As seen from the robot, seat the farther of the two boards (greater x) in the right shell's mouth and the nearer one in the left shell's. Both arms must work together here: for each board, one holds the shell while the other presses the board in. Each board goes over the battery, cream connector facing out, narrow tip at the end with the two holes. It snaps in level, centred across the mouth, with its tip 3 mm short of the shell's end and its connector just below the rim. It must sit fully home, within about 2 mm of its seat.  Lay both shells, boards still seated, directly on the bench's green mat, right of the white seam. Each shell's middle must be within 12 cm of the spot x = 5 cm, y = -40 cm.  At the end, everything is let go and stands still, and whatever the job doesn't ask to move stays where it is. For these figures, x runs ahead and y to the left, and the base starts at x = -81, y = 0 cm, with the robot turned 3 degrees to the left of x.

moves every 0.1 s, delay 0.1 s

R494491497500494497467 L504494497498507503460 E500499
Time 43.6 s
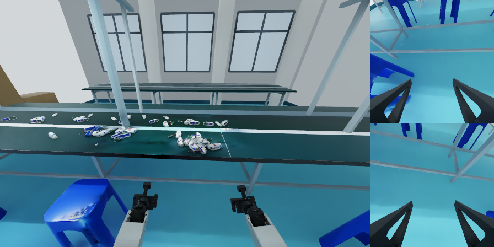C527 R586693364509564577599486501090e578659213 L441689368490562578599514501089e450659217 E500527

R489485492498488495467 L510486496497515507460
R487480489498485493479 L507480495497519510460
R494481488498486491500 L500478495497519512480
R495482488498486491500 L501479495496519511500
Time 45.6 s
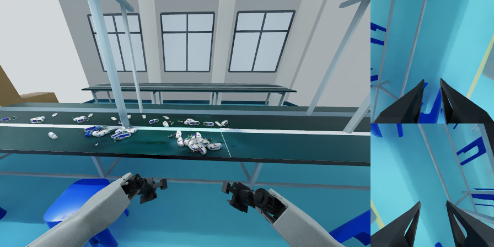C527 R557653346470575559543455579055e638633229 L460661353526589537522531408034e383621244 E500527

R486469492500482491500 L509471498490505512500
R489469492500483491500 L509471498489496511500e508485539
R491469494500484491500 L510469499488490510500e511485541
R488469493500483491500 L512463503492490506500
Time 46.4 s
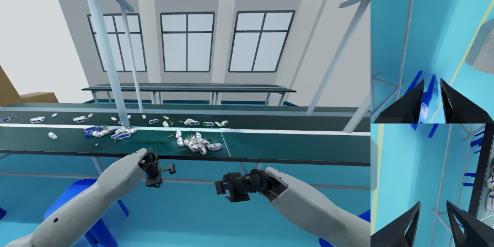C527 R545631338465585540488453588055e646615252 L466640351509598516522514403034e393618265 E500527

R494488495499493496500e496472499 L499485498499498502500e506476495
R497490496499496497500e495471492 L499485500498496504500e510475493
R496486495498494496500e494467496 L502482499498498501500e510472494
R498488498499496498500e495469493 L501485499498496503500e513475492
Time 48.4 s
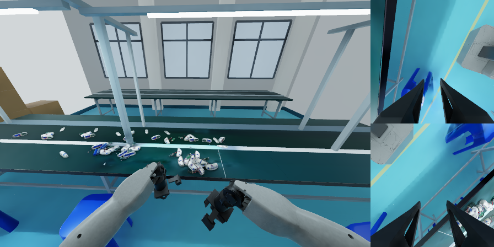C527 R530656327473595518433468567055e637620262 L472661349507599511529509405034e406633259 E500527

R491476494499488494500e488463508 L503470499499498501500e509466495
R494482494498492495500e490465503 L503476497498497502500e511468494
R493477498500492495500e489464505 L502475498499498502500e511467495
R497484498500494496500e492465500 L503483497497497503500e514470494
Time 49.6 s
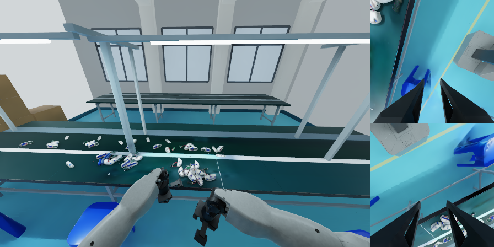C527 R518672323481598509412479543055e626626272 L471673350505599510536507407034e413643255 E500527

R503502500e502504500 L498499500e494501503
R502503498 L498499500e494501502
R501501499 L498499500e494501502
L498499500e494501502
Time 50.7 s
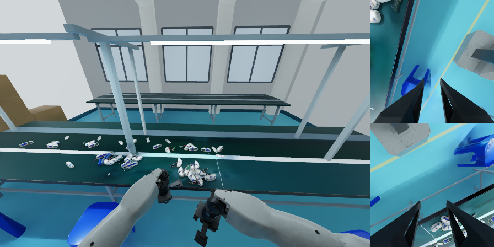C527 R518673322482598509412480544055e626626271 L471674349505599510536507407034e413643254 E500530

E500598
E500525
hold
hold
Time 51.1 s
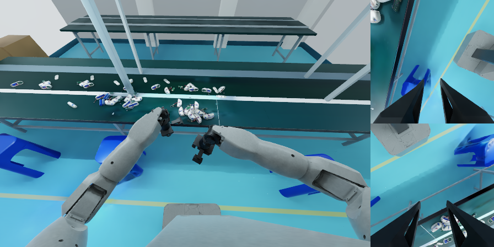C554 R519659320482598509412480544055e627612269 L472659347505599510536507407034e414629252 E500554

B505500500
B510501500
B515501500
B518501499
B520501499
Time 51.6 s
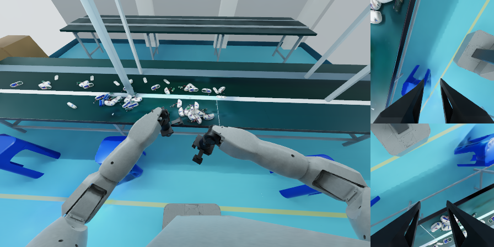C554 R519659320482598509412480544055e627612269 L472659347505599509536507407034e414629252 E500554

B520501499
B520501499
B520502499
B520502499
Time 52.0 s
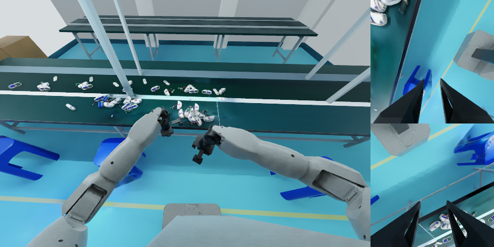C554 R524660321482598509414480546055e630613266 L477660349505599509533507406034e416630256 E500554

B520502499
B520502499
B520502499
B520502499
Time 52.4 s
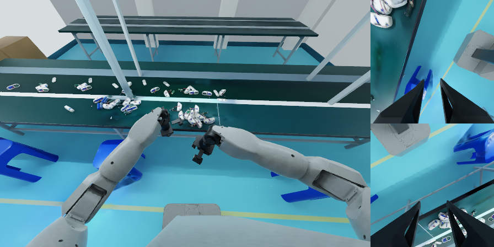C555 R521663316482598509413480545055e628617263 L474664344505599509535507406034e415633249 E500554

B520502499
B520502499
B520503499
B519503499
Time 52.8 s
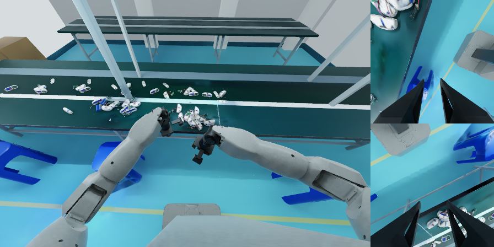C554 R519658320482598509412480544055e627611268 L472659347505599509535507407034e414628252 E500554

B519503499
B519502499
B520502499
B520502498
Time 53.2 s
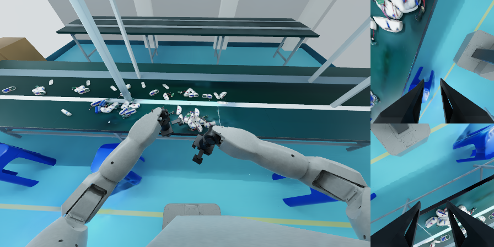C555 R522663316482598509412480544055e629617264 L475664343505599509536507407034e416633248 E500554

B520502498
B520502499
B520503499
B520503499
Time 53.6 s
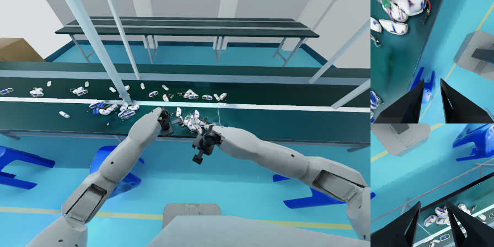C554 R518662318482598509413480545055e625615266 L471662345505599509535507407034e412632251 E500554

B520503499
B520502499
B520502499
B520502499
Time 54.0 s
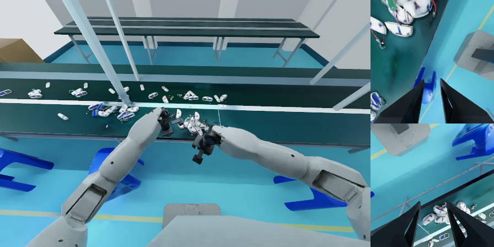C554 R524662318482598509413480545055e631615266 L477662346505599509535507406034e418632251 E500554

B520502498
B520502498
B520502499
B519503499
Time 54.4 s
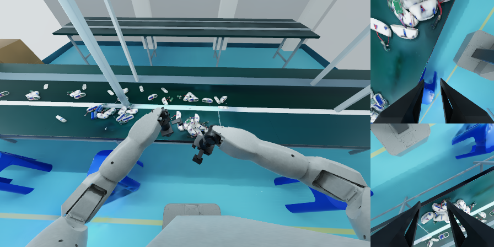C554 R518661317482598509413480544055e625614265 L470661344505599509535507407034e412630250 E500554

B519503499
B519503499
B520502499
B520502499
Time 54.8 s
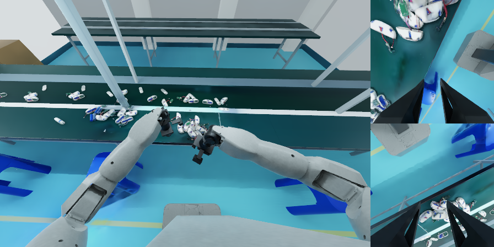C555 R519659317482598509413480545055e626612264 L472659345505599509534507406034e412629251 E500554

B520502499
B520502498
B520502498
B520502499
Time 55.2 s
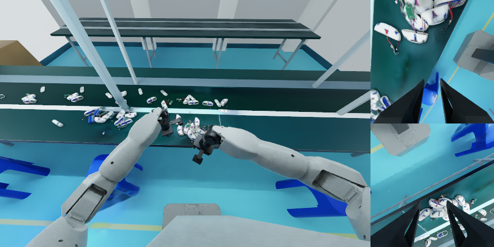C555 R518661316482598509413480544055e626614264 L471662343505599509535507407034e413631248 E500554

B520503499
B520503499
B520503499
B520502499
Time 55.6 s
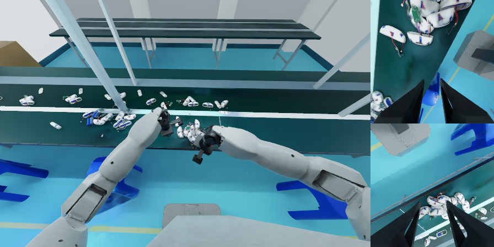C554 R521657323482598509413480545055e628610270 L474658350505599509534507406034e415627256 E500554

B520502499
B520502498
B520502498
B520502499
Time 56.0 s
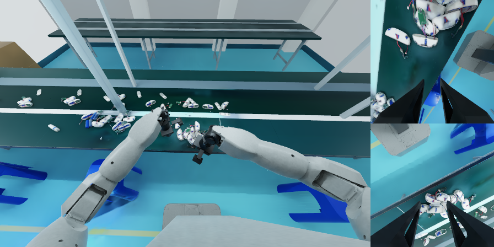C554 R521662318482598509413480544055e628616266 L474663345505599509535507407034e415632251 E500554

B519502499
B519503499
B519503499
B520503499
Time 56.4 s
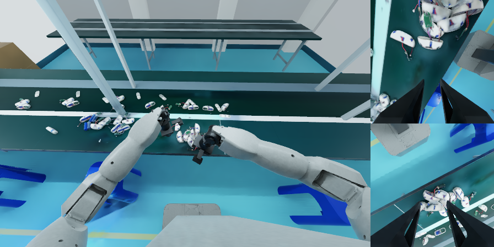C555 R515662317482598509413480544055e623615265 L468663344505599509535507407034e410632249 E500554

B520502499
B520502498
B520502498
B520502499
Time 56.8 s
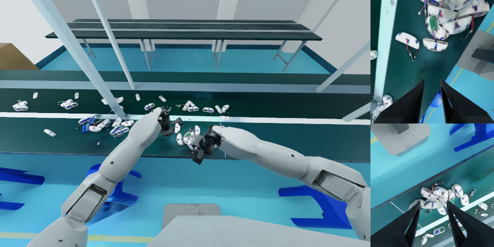C555 R518662319482598509412480544055e625615267 L471662346505599509536507407034e412632251 E500554

B520502499
B520502499
B520502499
B520502499
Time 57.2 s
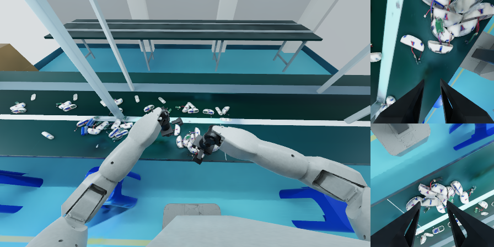C555 R525662321482598509413480545055e632615268 L478663349505599509534507406034e419632255 E500554

B520503498
B519503498
B519503499
B519502499
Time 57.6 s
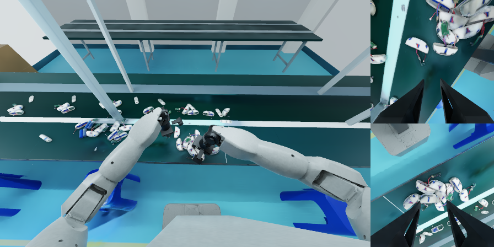C554 R520661317482598509413480545055e627615265 L473662345505599509534507406034e414631251 E500554

B520502499
B520502499
B520502499
B520502499
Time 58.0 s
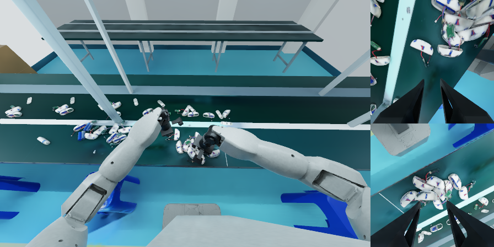C554 R521660319482598509412480543055e628613268 L473660345505599509536507407034e415630250 E500554

B520502499
B520502498
B520502498
B520502499
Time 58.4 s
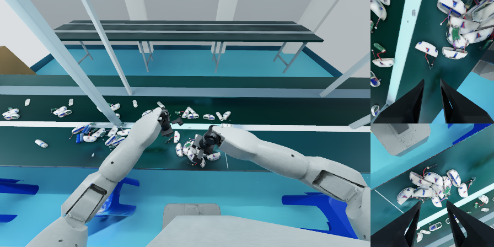C555 R518661320482598509412480544055e626614269 L471661347505599509536507407034e413631252 E500554

B520502499
B519502499
B519502499
B519502499
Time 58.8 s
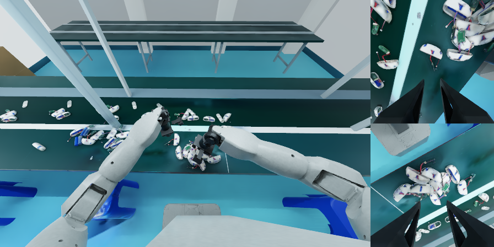C555 R524666319482598509413480544055e631620267 L476667346505599509535507407034e418636252 E500554

B520502499
B520502499
B520503499
B520503499
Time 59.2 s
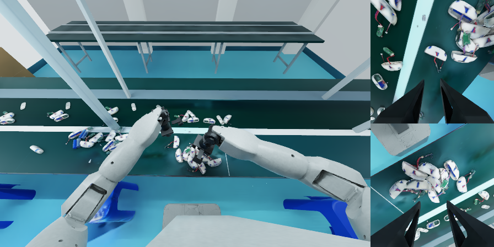C555 R520663318482598509413480544055e627616265 L473663345505599509535507407034e414632251 E500554

B520502498
B520502498
B520502499
B520502499
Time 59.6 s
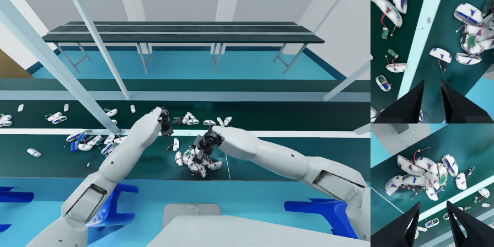C555 R519661319482598509413480544055e627615266 L472662346505599509535507407034e413631251 E500554

B520502499
B520502499
B520502499
B519502498
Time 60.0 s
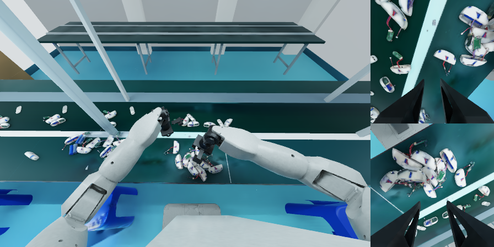C554 R523661319482598509413480545055e630615267 L476662347505599509535507407034e416631252 E500554

B519502498
B519502499
B520502499
B520502499
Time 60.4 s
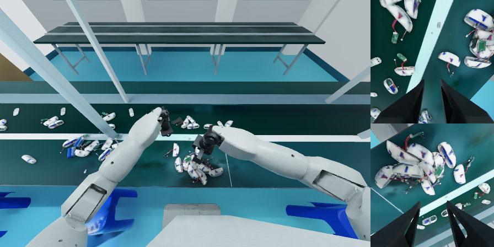C555 R520663318482598509413480545055e627616265 L473664345505599509535507406034e413633251 E500554

B520502499
B520502499
B520502499
B520502498
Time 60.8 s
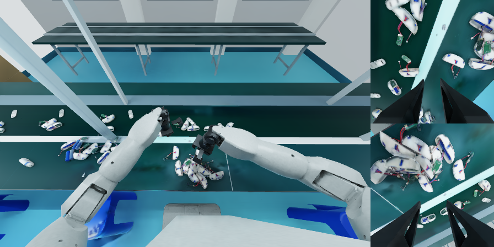C555 R522663319482598509412480544055e629616267 L474664346505599509536507407034e416633251 E500554

B520502498
B520502499
B520502499
B520502499
